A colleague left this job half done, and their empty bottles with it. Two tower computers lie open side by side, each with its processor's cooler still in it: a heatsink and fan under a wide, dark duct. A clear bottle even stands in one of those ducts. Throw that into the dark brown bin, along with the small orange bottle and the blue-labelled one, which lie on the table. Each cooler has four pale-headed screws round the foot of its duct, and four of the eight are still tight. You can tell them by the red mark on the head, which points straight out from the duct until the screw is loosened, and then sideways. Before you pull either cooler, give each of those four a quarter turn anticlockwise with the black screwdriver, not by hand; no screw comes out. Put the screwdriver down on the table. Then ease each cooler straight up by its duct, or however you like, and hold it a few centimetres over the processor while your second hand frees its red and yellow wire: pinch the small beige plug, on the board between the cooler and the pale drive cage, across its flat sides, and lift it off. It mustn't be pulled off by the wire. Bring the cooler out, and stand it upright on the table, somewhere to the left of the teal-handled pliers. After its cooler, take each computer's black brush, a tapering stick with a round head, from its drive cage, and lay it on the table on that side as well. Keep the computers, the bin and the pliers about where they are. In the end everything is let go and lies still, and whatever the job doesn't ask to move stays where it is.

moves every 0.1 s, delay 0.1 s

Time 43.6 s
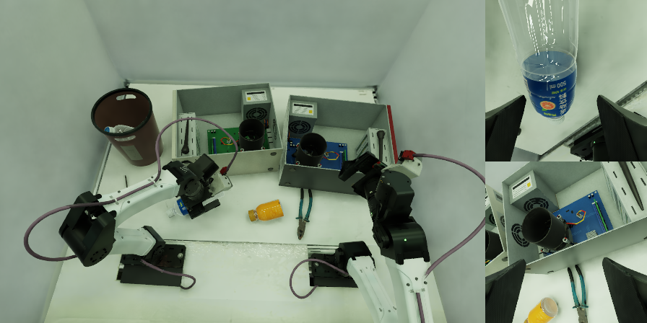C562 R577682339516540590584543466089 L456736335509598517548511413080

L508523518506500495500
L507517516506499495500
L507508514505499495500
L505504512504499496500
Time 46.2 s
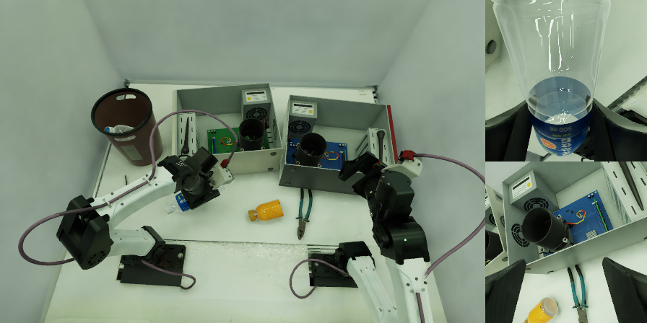C562 R577682339516540590584543466089 L458727338514597521549512414055

hold
hold
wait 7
L501492502
L502484503
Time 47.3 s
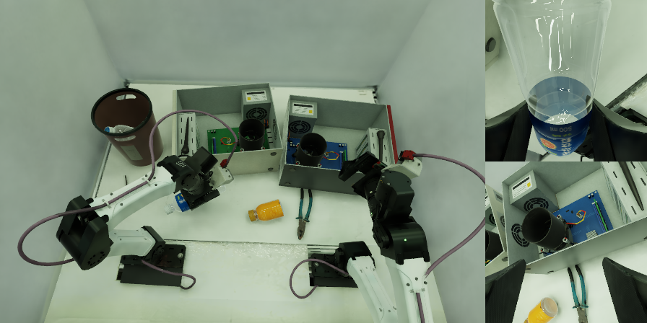C562 R577682339516540590584543466089 L458727337513597521549512414055

L502464504502500499490
L499450502502499499490
L494438498501498498490
L489433494501497498490
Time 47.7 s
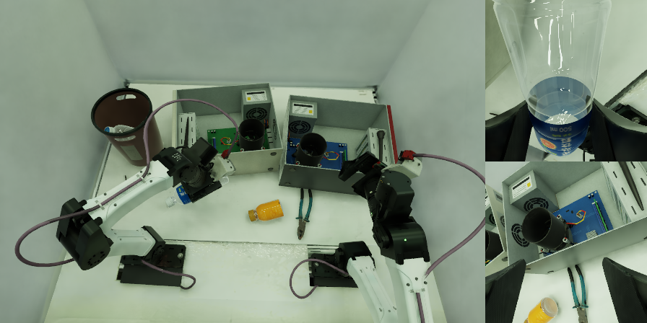C562 R577682339516540590584543466089 L461715341517595526550515415055

L482432491502495497490
L477434490502494496490
L471443498504490495490
L469451505506488493490
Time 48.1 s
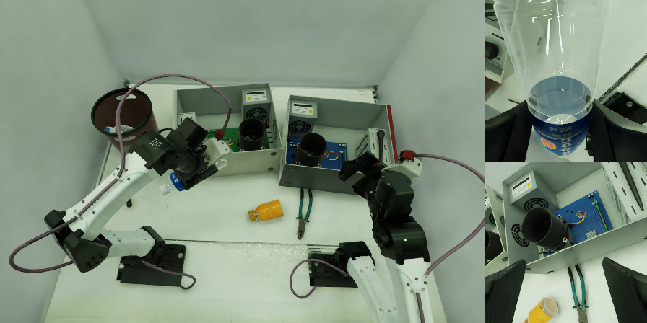C562 R577682339516540590584543466089 L460691343523591535554518418055

L472466515508487492490
L476475523510487491490
L486485520508492493490
L489481527511493490490
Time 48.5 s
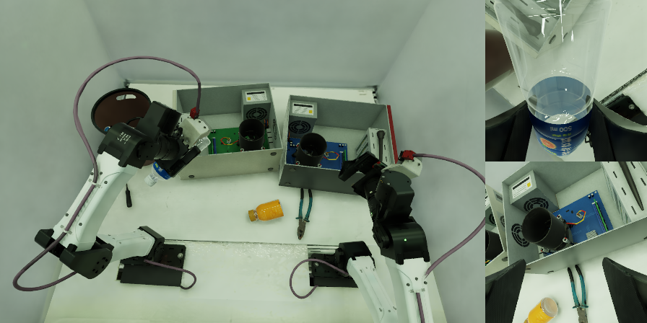C562 R577682339516540590584543466089 L450679348522585547569521430055

L490475535516492488490
L485468541520490486490
L484463542523489485490
L484462541525490485490
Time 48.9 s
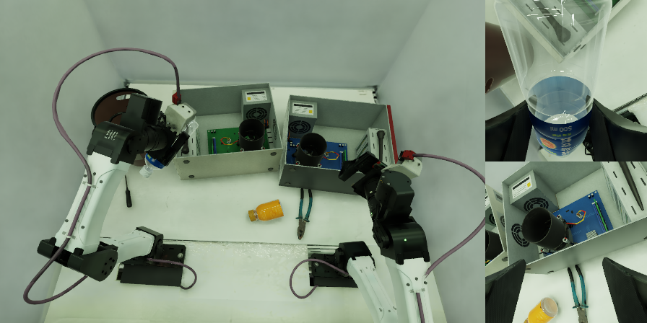C562 R577682339516540590584543466089 L443674356521578559579521443055

L484462542526491485490
L483464542527491485490
L482469542527491485490
L481474542525491485490
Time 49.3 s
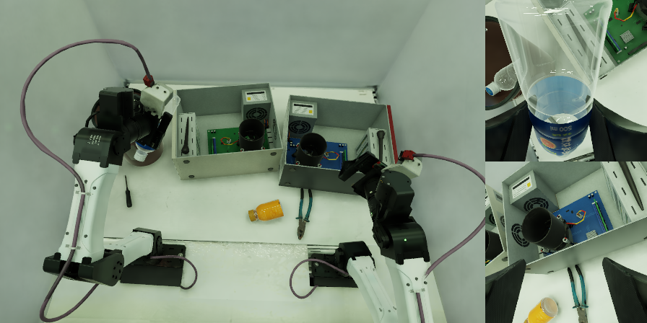C562 R577682339516540590584543466089 L435664365519560577589523460055

L479473542526491485490
L477470543527491485490
L476469541528491485490
L474468539529492486490
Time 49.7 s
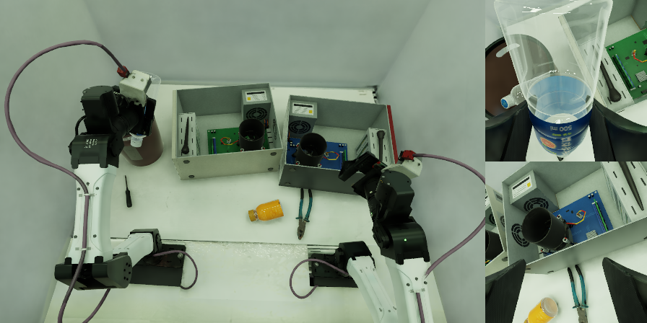C562 R577682339516540590584543466089 L426660375514542590596518477055

L472466537530492486490
L470467535531492487490
L469467533532492488490
L471478529530493489490
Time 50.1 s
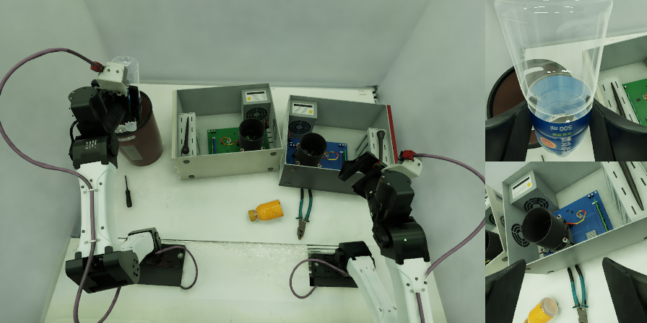C562 R577682339516540590584543466089 L416655385505520598599509493055

L472489525528494490490
L480507519522497493490
L487520514517499496490
L494520509513500498490
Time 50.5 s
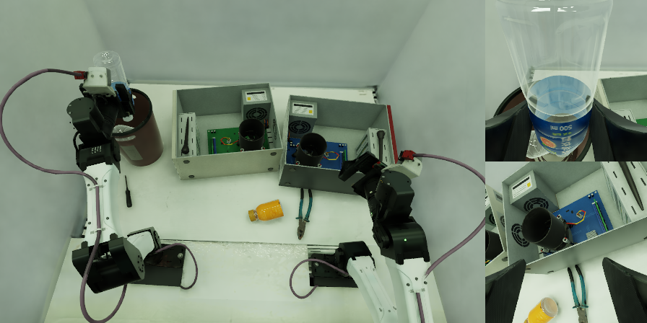C562 R577682339516540590584543466089 L407658391497501600600500503055

L497518506511501500490
L497514504510501500490
L497515503508501501490
L497516502506501501490
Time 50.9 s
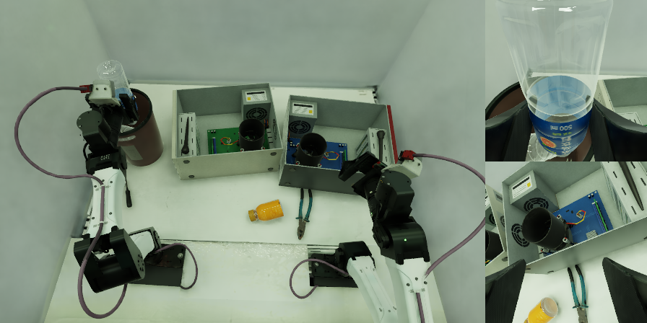C562 R577682339516540590584543466089 L407665392497495600600498503055

L497514502505501501490
L497511501504501501490
L498510501504501501490
L498511500503501500490
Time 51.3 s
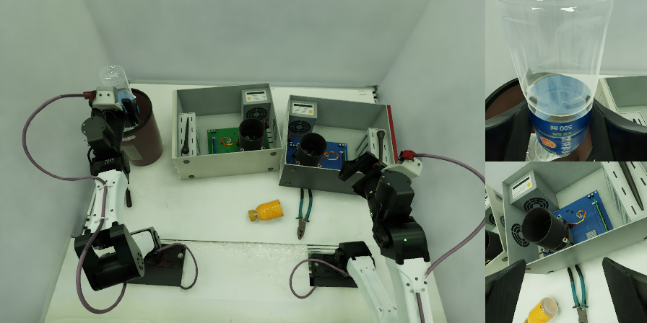C562 R577682339516540590584543466089 L407669393497493600600499503055

L498513500
L498515500
L498515500
L498512500
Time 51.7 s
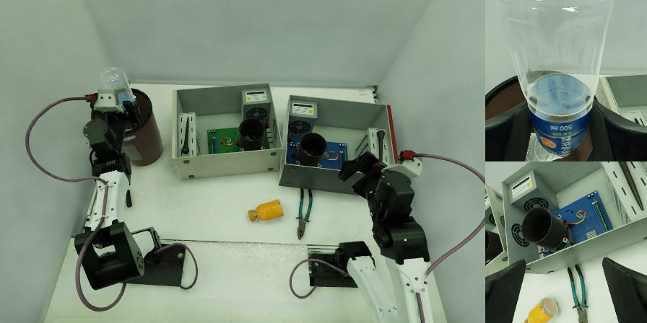C562 R577682339516540590584543466089 L407671393497492600600499503055

L498508500
L498505500502501500524
L498505499502501500524
L498506499502501500520
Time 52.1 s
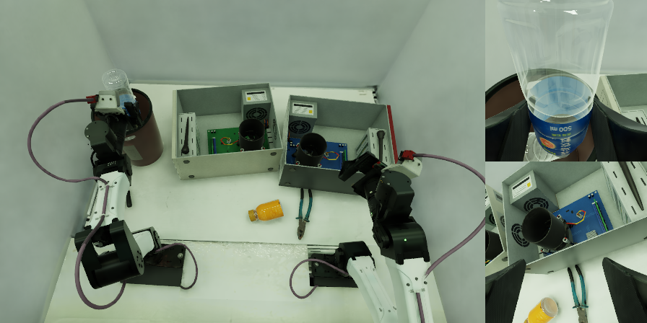C562 R577682339516540590584543466089 L407672393497492600600499503067

L498507499
L499507499
L500505500
hold
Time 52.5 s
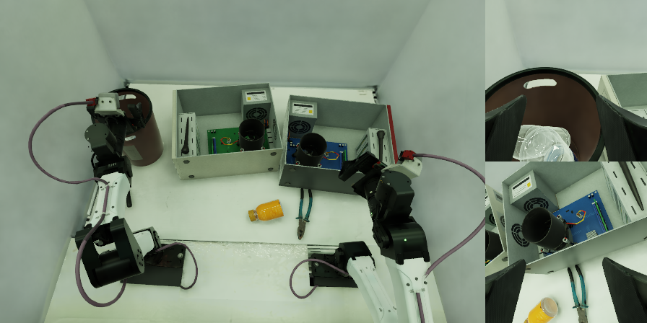C562 R577682339516540590584543466089 L406674393497491600600498502078

hold
hold
hold
L499502500
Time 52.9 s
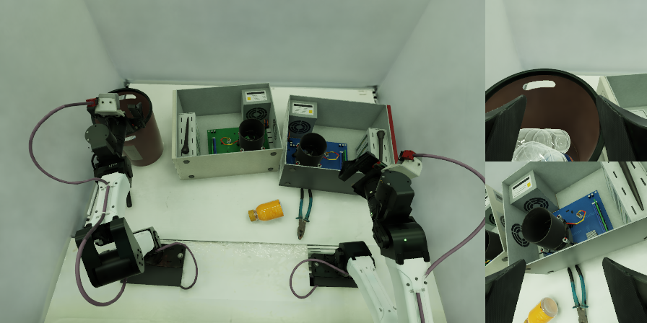C562 R577682339516540590584543466089 L406673393498490599600499502078

L499502500
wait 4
L500497497
L500492494
L502480487
L505467480499501501500
L516460475498504503500
L525458474496506506500
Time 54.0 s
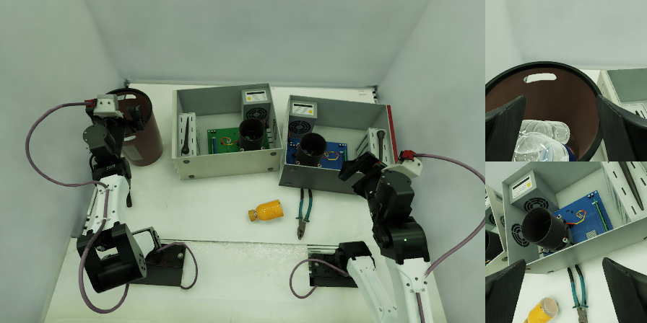C562 R577682339516540590584543466088 L406672390498493600600498502078

L537478477491509508500
L544500481486511509500
L542512486485511509500
L538517487485510510500
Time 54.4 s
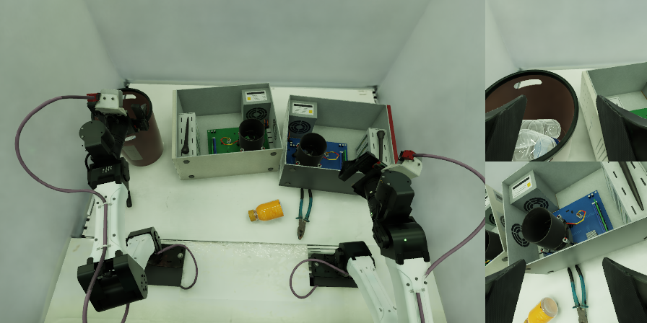C562 R577682339516540590584543466088 L417665384508498600600502492078

L535514486486509512500
L533507486489508512500
L534504484490508513500
L533504483491508513500
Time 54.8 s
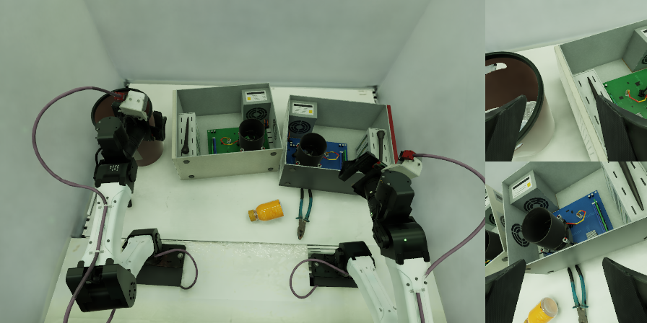C562 R577682339516540590584543466088 L430673381520516597597507479078

L529503484492507512500
L529505483491508512500
L529506483490508512500
L526505485491508512500
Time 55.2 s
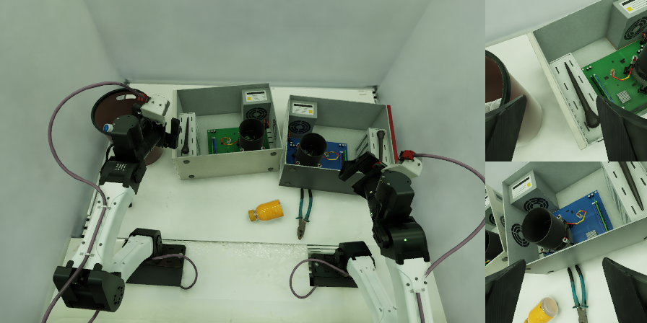C562 R577682339516540590584543466088 L441677377529528592594512467078

L528509485490508512500
L528512484490508513500
L525509485491508512500
L529508484491509512500
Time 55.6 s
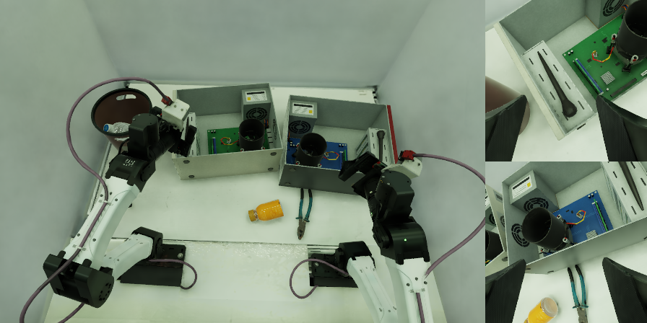C562 R577682339516540590584543466088 L453682373536542583588515454078

L527508484491509512500
L525506485492508511500
L528508483491509511500
L528508482491509512500
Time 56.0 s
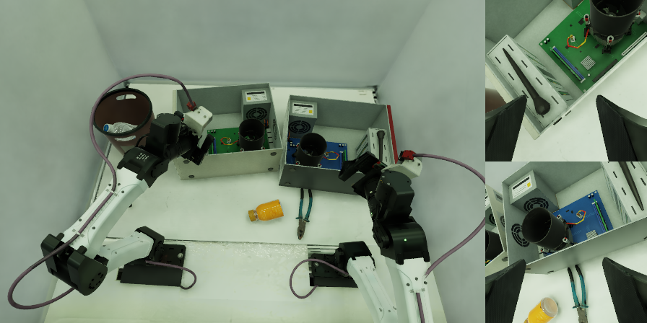C562 R577682339516540590584543466088 L463688368541555573580517443078

L527506484492509511500
L529507482492509510500
L528508481491508510500
L528506481492508509500
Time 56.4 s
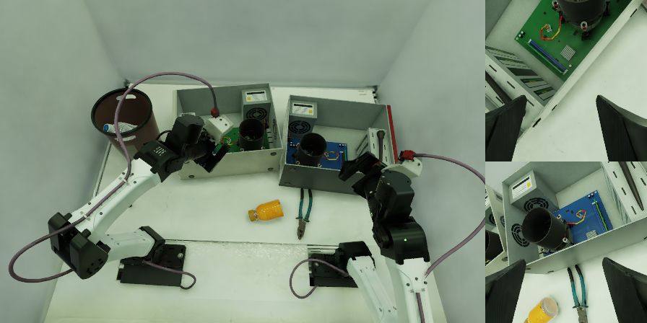C562 R577682339516540590584543466088 L474693363542566562571518432078

L531507480492508510500
L530508479491508510500
L529508479492508510500
L530509478491508510500
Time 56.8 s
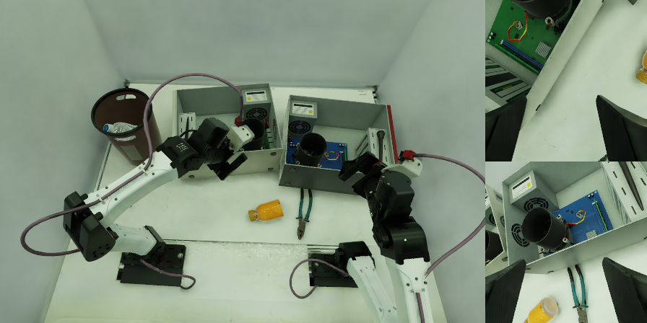C562 R577682339516540590584543466088 L485698358542576549561517422078

L529510477491508510500
L530509477491508510500
L530510476491509510500
L530510474491509510500
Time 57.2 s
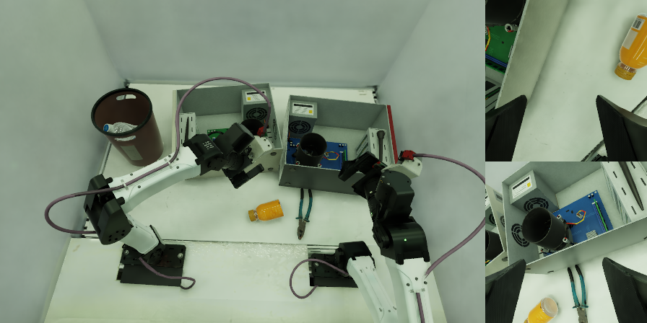C562 R577682339516540590584543466088 L496704351538585537551513415078

L531511472491510509500
L531512470491510509500
L531513469490510509500
L530512469490510509500
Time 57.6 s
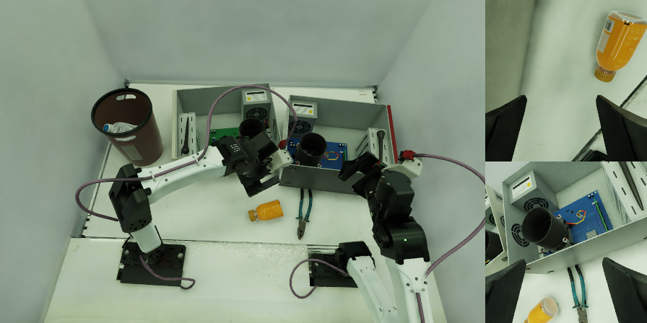C562 R577682339516540590584543466088 L507710345533591526541510410078

L521506475492508507500
L516506477493507507500
L513505478493507506500
L514505479494507505500
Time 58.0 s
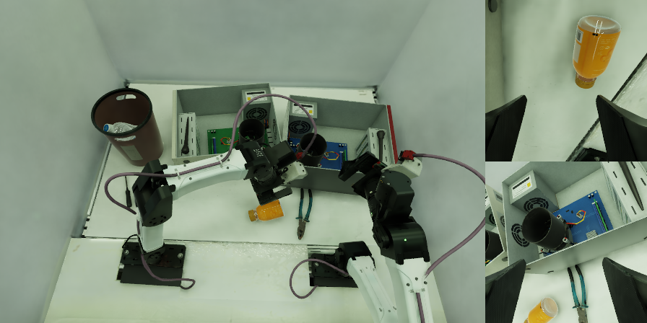C562 R577682339516540590584543466088 L515716339528595516534506406078

L513506479494506505500
L510503481495506505500
L507499485496505504500
L506498487497504503500
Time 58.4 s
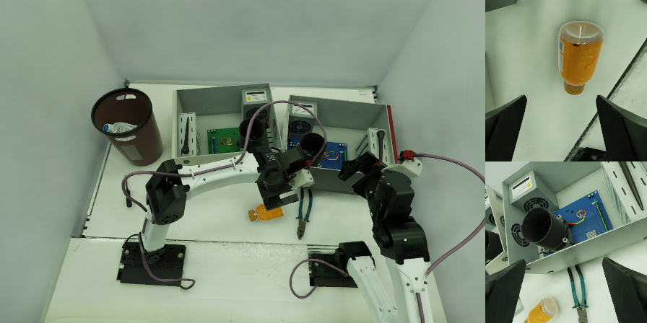C562 R577682339516540590584543466088 L520720336525596510529503404078

L504498487497504503500
L504499487497504503500
L504500487497504503500
L504500487497504503500
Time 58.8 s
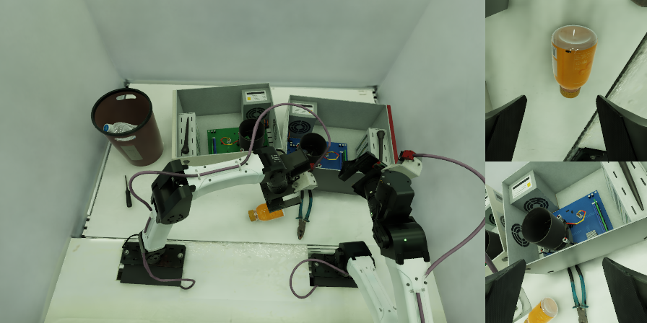C562 R577682339516540590584543466088 L521721334524597508528501404078

L503498488497503502500
L502496490498503502500
L501494491499503501500
L500493491
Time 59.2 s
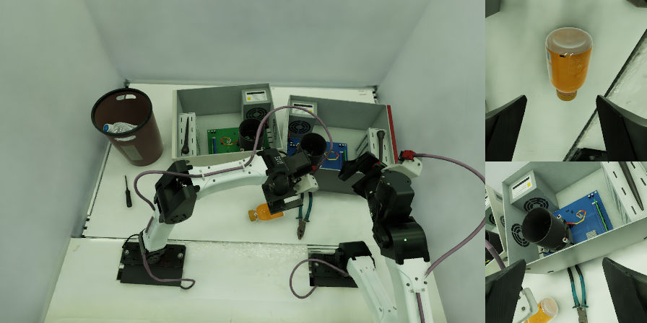C562 R577682339516540590584543466088 L522723333523597506527500404078

L500493491
L500493492
L500493493
L499495496
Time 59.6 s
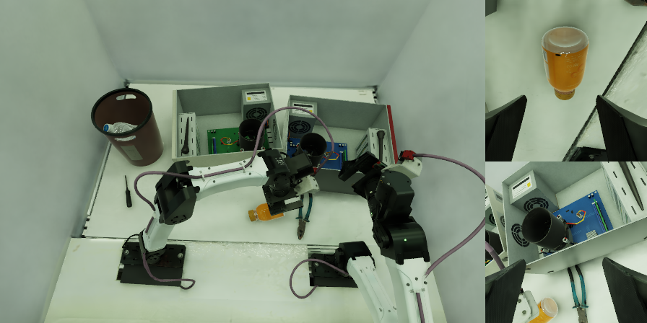C562 R577682339516540590584543466088 L523722332522597506525500403078

L498498498
L498499500
hold
hold
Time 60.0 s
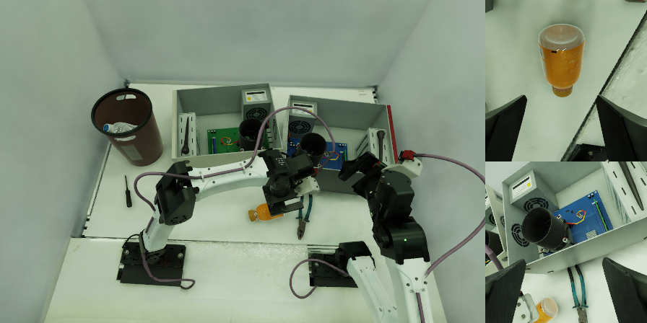C562 R577682339516540590584543466088 L522721331522598505525500403078

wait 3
L501505501
L501510501
L502523501
L503536501
L501548500
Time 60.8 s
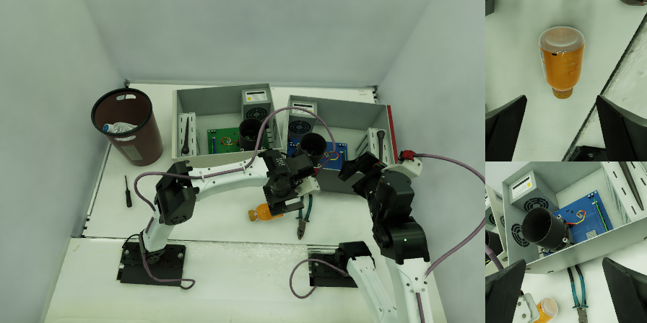C562 R577682339516540590584543466088 L523723331522597505525500403078

L503552501
L505550501
L505546502
L505535502
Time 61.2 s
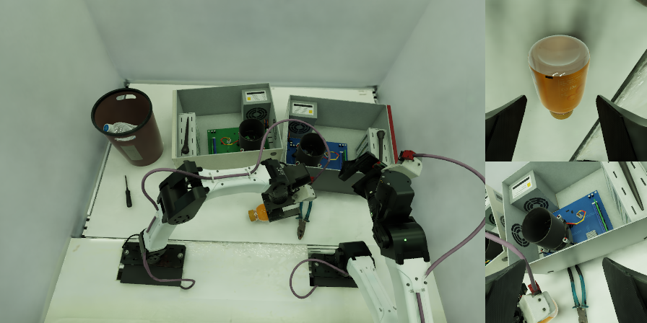C562 R577682339516540590584543466088 L522736331520598504525499403078

L504527502
L503519501
L501514501
L498512500500501501466
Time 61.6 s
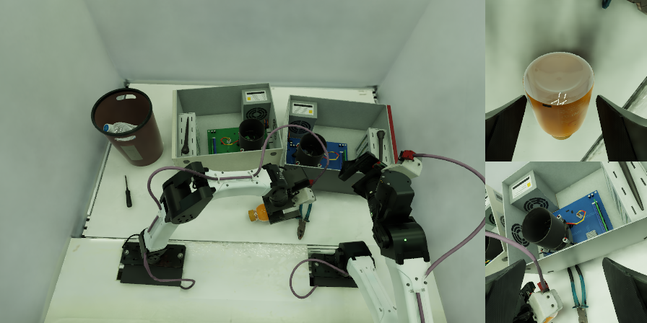C562 R577682339516540590584543466088 L524741331523597505525500403078

L496512499499501502466
L495512499499501502476
L495512499499500502485
L496511498499500502486
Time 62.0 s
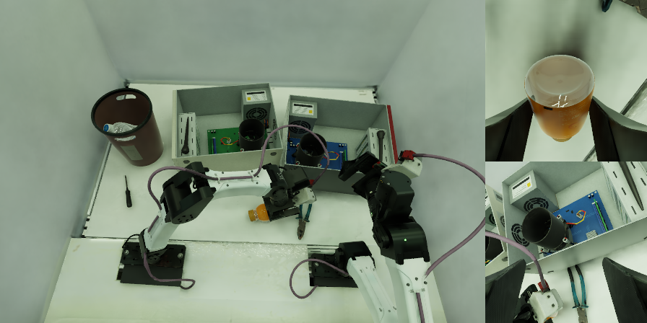C562 R577682339516540590584543466088 L524741331523597505524500403059

L496511498499500502486
L496502498
L495493498
L495475498
L494457498
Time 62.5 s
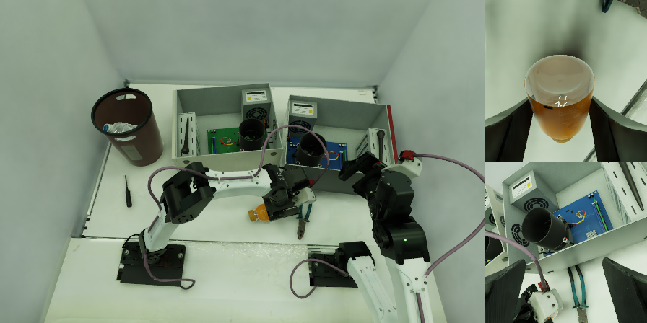C562 R577682339516540590584543466088 L524741331523597505524500403059

L496450499
L499447500
L497459500
L494469499
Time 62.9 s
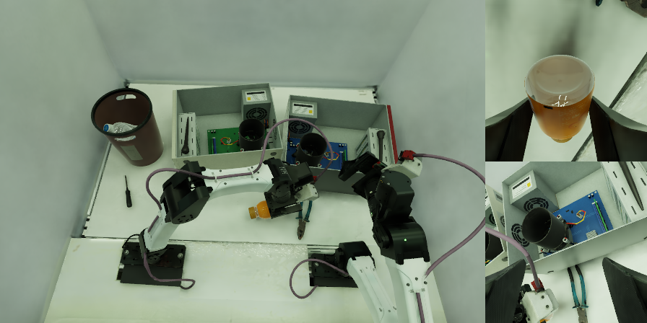C562 R577682339516540590584543466088 L524734331521598504524499403059

L495475499
L498476500
L500476501502500496490
L501476501502500496490
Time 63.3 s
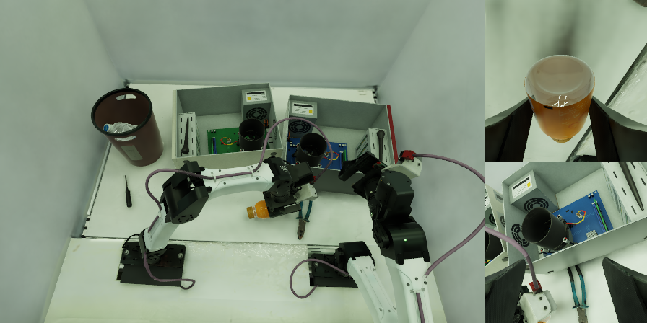C562 R577682339516540590584543466088 L523733331518598503524499403059

L502476501502500496490
L503478502502500496490
L503484502502500496490
L500494501
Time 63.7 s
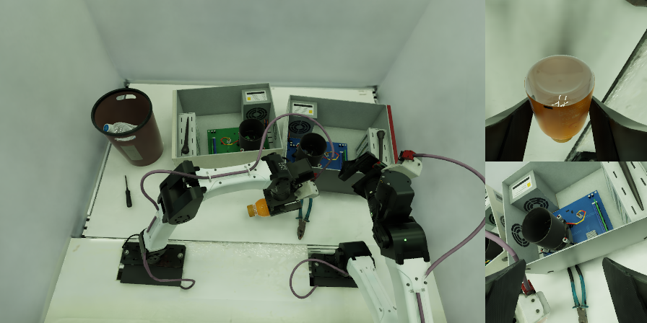C562 R577682339516540590584543466088 L523727331521598504524499403059

L498503500
L498507500
L498508500
L498507500
L498507500
L498507499
L499506500
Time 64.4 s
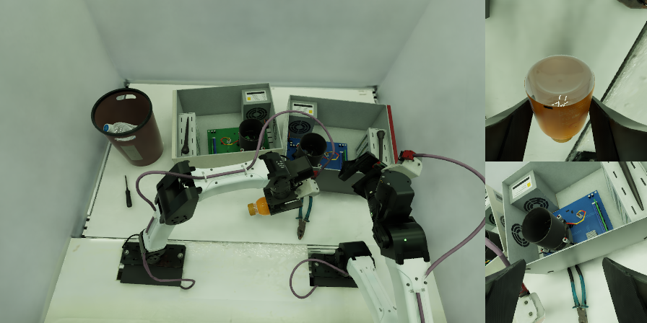C562 R577682339516540590584543466088 L523725331523597505524499403059

L500505500
L501503501
L501503500
L499496504500499500490
L497489508501498500490
L488474518502494499490
L481459527504491498490
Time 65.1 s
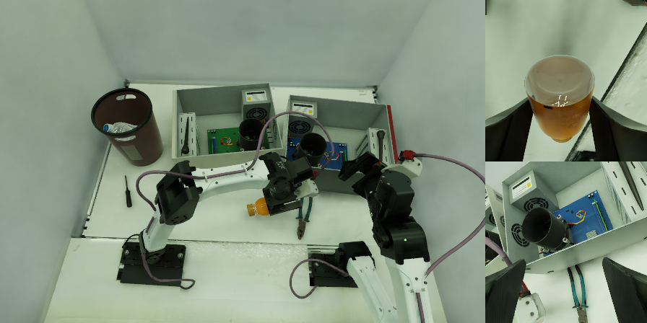C562 R577682339516540590584543466088 L523726331522597505524499403059

L471445541507486496490
L464434549510483494490
L472443536509487494490
L468446535509487494490
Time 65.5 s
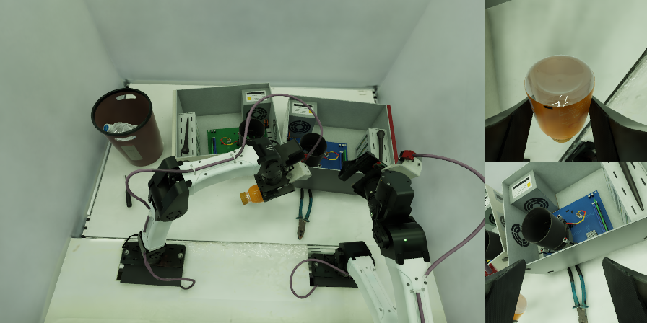C562 R577682339516540590584543466088 L515716342522597511535503406059

L464451535509486494490
L455451542510483494490
L448446549513480492490
L451449544513482492490
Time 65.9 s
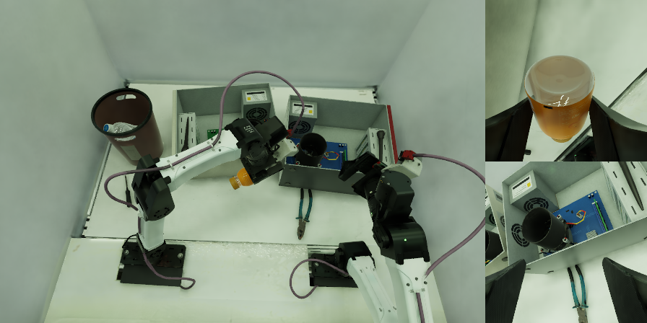C562 R577682339516540590584543466088 L505705353525594521548507413059

L457455535513485493490
L463463529511487494490
L474473520508491496490
L472475522509491496490
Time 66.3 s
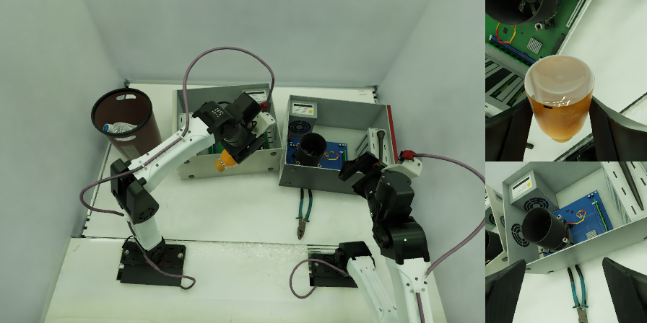C562 R577682339516540590584543466088 L493694364527590535562512422059

L470473524510490495490
L465469527512488494490
L471471523511490494490
L471472523512490494490
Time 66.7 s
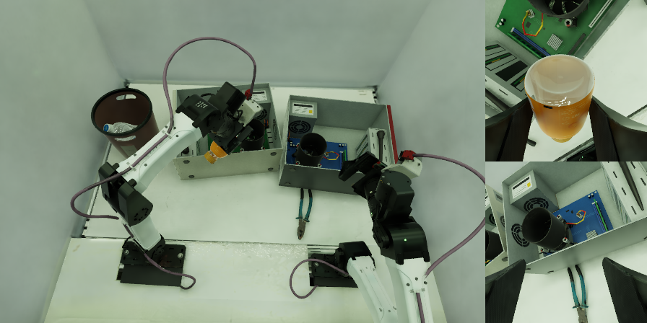C562 R577682339516540590584543466088 L484689370526587543570514430059

L471473524512490494490
L466473528513488494490
L472474524512490495490
L472473524513490494490
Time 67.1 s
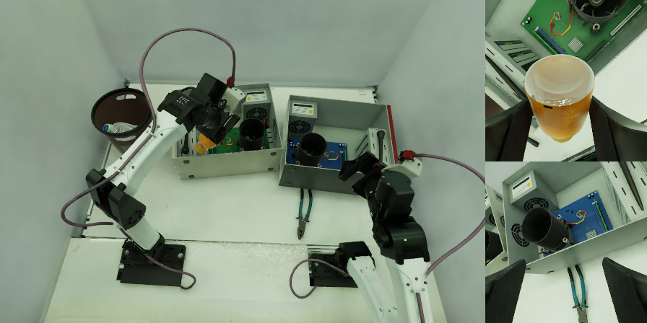C562 R577682339516540590584543466088 L475684376524582551577516438059

L470472524513489494490
L464470527514487493490
L471473522513490494490
L472472522514491494490
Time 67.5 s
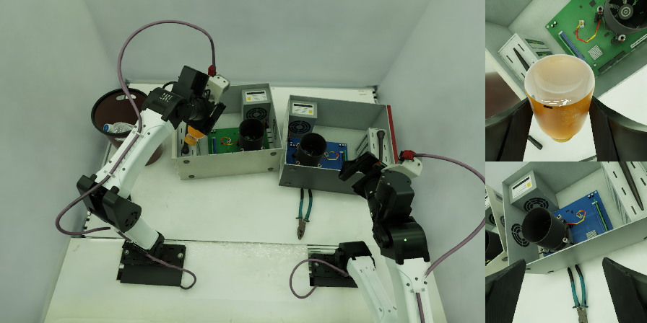C562 R577682339516540590584543466088 L465679382521577560584517449059

L471471522515491494490
L465469526516488493490
L473473521514491494490
L474471520515491494490
